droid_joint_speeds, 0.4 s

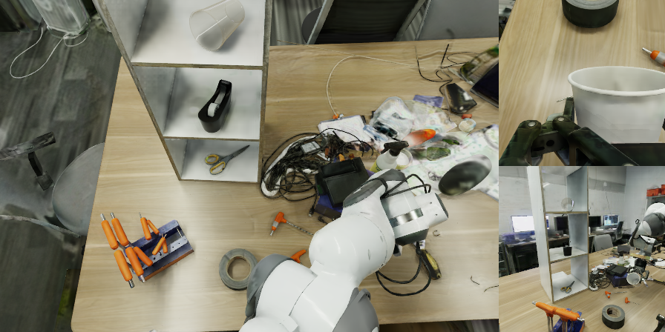R joints -24 60 -27 -77 46 88 17, 483 -304 129, -11 68 -72, 99 15 -1, 81. Camera 225 -68 1155, 46 1 -89, 1 -100 0

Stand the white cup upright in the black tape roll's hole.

[0.00, 0.00, 0.00, 0.00, 0.00, 0.00, 0.00, 0.09]
